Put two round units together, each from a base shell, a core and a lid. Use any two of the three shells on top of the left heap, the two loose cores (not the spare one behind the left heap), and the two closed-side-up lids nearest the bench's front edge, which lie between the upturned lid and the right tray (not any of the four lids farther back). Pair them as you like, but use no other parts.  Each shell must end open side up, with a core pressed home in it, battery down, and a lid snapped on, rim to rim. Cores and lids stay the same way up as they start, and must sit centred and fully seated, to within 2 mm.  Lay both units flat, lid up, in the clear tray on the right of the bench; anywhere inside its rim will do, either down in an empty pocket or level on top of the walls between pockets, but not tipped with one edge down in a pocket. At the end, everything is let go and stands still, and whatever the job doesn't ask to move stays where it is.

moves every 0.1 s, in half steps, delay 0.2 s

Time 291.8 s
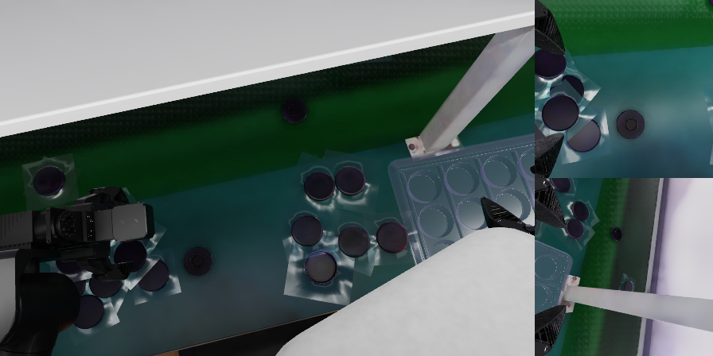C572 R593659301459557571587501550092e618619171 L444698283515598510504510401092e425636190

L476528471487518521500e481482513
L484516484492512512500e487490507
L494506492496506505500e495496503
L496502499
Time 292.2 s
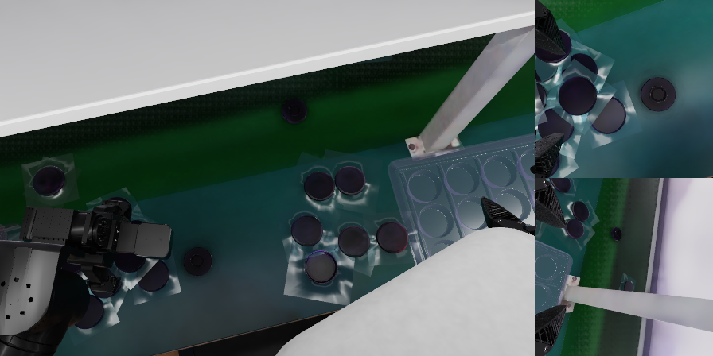C572 R593659301459557571587501550092e618619171 L439704277500600500488500401092e420633193

hold
hold
hold
L501510498500500500487
L501520498500500500487
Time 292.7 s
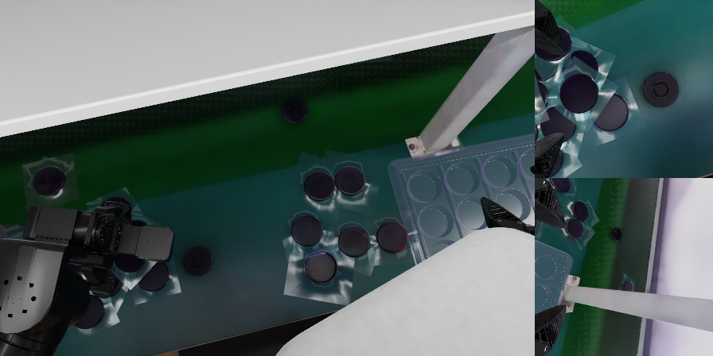C572 R593659301459557571587501550092e618619171 L439704277500600500488500401092e420632193

L503528499498500499489
L504532499498500499495e496496507
L504530501e494494506
L499520497
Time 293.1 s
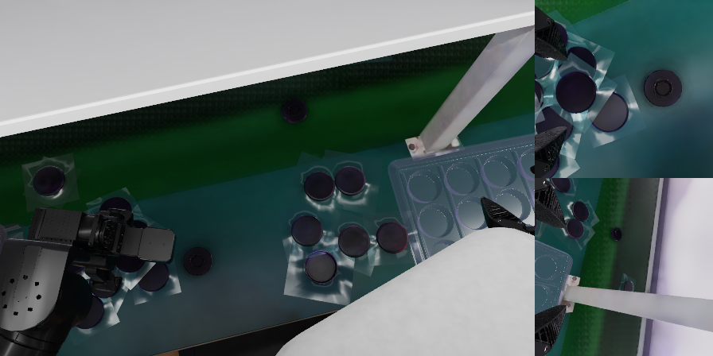C572 R593659301459557571587501550092e618619171 L439709277500600500488500401080e420633194

L500522500
L501526503
L504520501
L502514501
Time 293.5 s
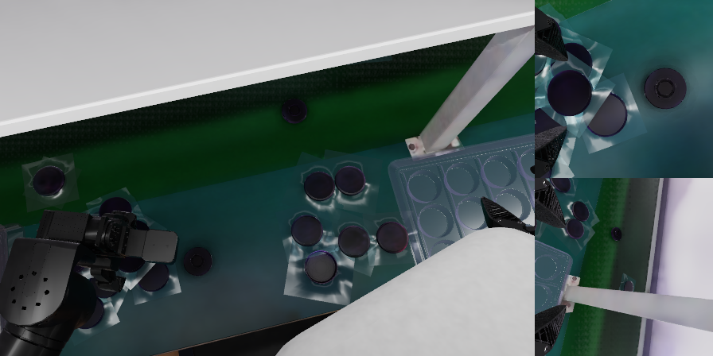C572 R593659301459557571587501550092e618619171 L439714277499600499488499401080e420633194

L501512503
L502508501501500498470e495494503
L504502501501500498470e493494502
L497500501502500501476
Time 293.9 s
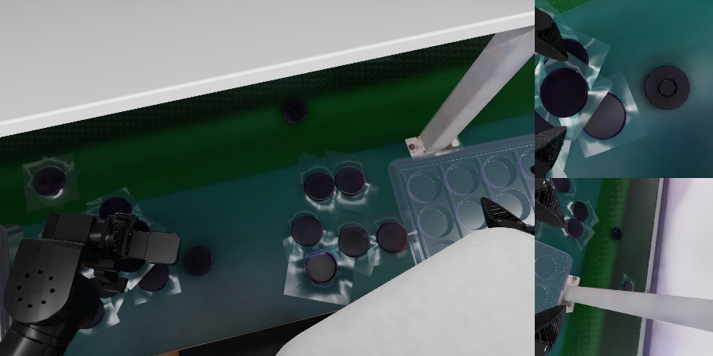C572 R593659301459557571587501550092e618619171 L440716277500600499488499401074e421633195

L501500503502500501490
L500500500500500500490
L502500501500500500490
L502490501
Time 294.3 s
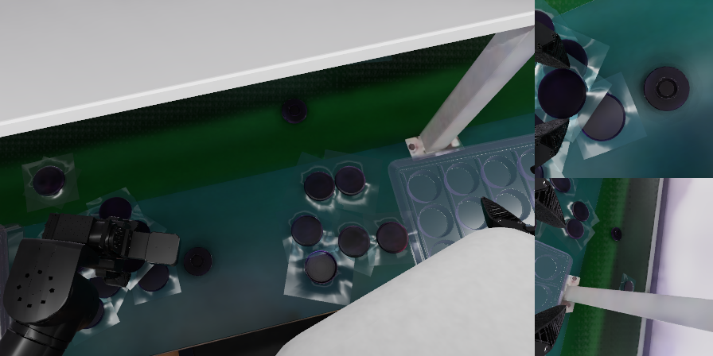C572 R593659301459557571587501550092e618619171 L439716277500600500488500401060e420633195

L500482500
L503470503502500494490
L510466503506502489490
L513472504509504486490
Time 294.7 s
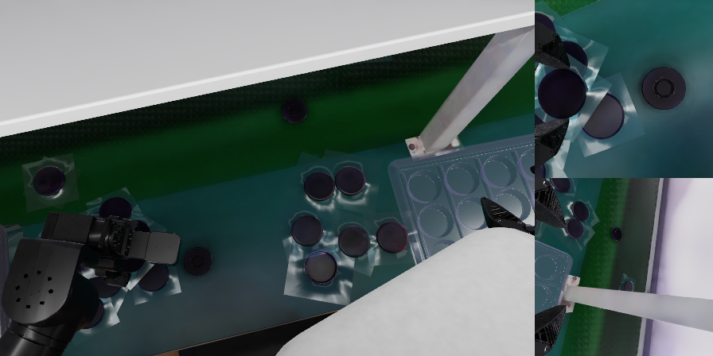C572 R593659301459557571587501550092e618619171 L440713277502600500488500401060e419632194

L520482502510504482490
L520486502510502482490
L530480505512504475490
L540472506514506469490
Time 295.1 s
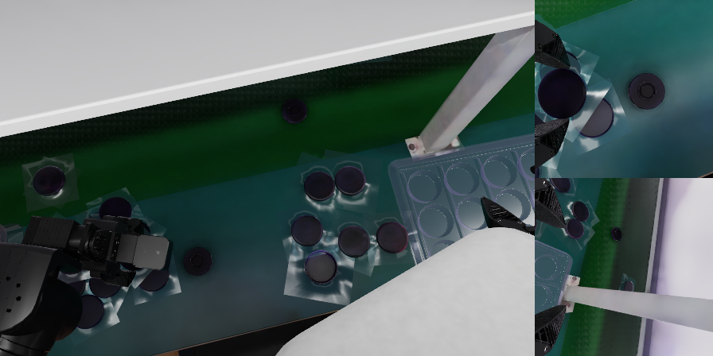C572 R593659301459557571587501550092e618619171 L445709278515599506486508401060e417628190

L536470505514506469490
L538470506514506469490
L536470505516506469490
L538470506517504467490e497490484
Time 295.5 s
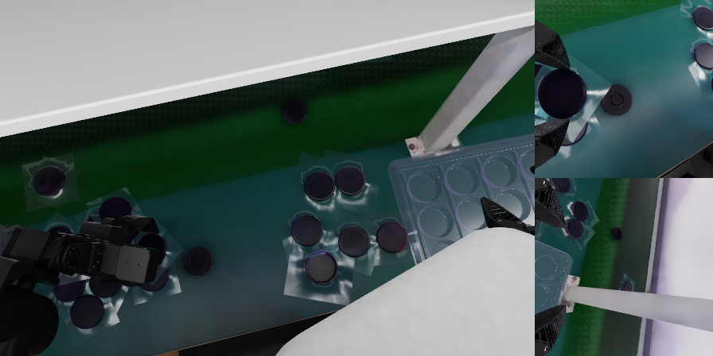C572 R593659301459557571587501550092e618619171 L455702279539591514484522404060e416626186

L539472504515504467490
L539472504514506469490
L542470505514506469490
L542470507515506467490
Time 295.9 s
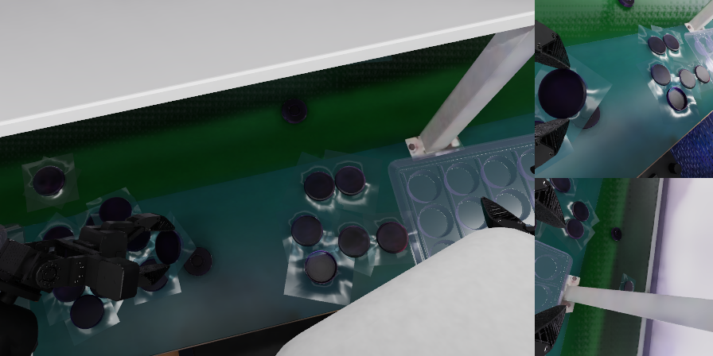C572 R593659301459557571587501550092e618619171 L465696280561577522486537408060e416625184

L543470509515504467490
L544472508515504467490
L548470507515506465490
L546472508515506465490
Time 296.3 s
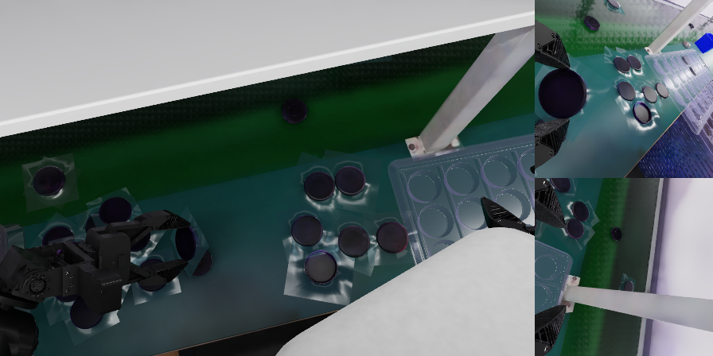C572 R593659301459557571587501550092e618619171 L475689281578557526492550414060e420630185

L548472509515506467490
L548472507513506466490
L548470507513506464490
L548472507515506467490
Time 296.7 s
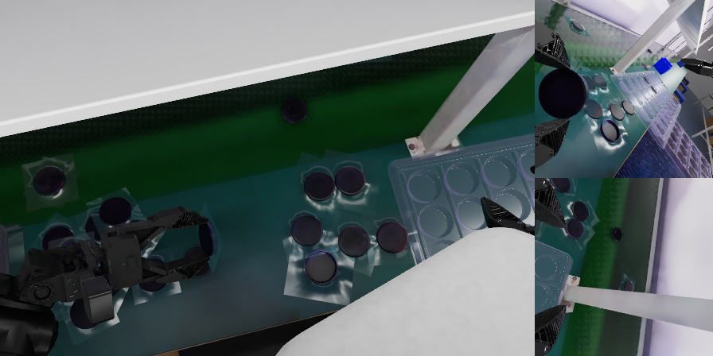C572 R593659301459557571587501550092e618619171 L484682282591532526502560420060e426637191

L546472506514506469490
L544472508512506468490
L534482506509504478490
L524492503506504487490
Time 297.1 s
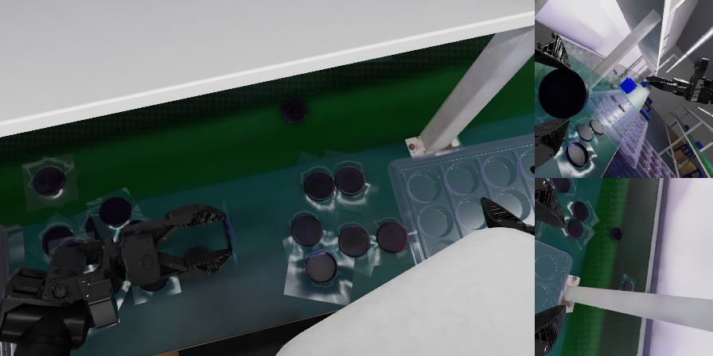C572 R593659301459557571587501550092e618619171 L493675282597507524514566426060e433644198

L510494503502502492490
L503500503
L502500501
hold
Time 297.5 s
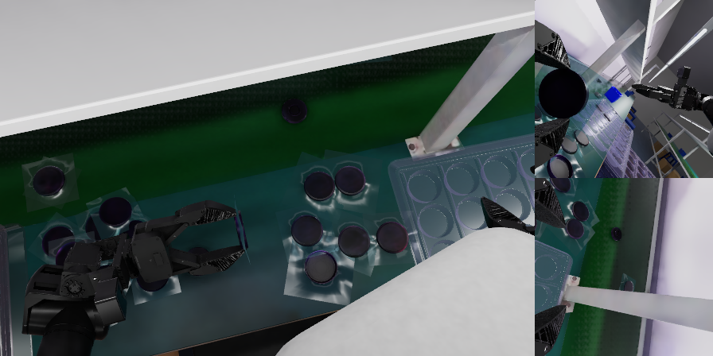C572 R593659301459557571587501550092e618619171 L496674283597500523516567428060e437646202

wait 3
R493504502499498504500e499506504
R475514507498494512500e498520514
R445526514498490525500e493540527
R414534521497482537500e489558543
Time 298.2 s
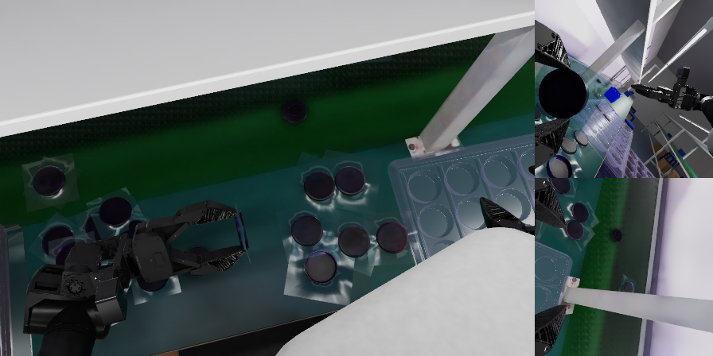C572 R590661301455556569586505551092e617622173 L496674283597500522516567428060e437646203

R384540522496474545500e485572560
R357536522495466549500e480578576
R329532511493458550500e478578590
R313522502495452549500e475574599
